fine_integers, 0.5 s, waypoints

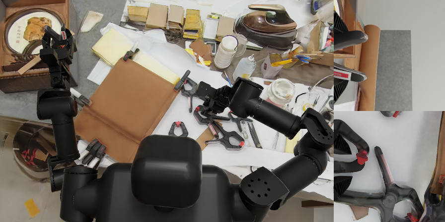R 424 -170 9, 9 33 -94, 96 -28 0, 36. L 631 449 261, 98 20 3, 20 -98 2, 66. Camera -37 5 1167, 36 0 -93, 4 -100 1
42362,-17023,949,-23211,-17426,-4025,3583,63147,44919,26119,-20861,-2244,-21595,6643

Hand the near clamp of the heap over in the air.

42555,-16816,949,-23256,-17323,-4192,0,64346,44962,25719,-20871,-2203,-21620,9408
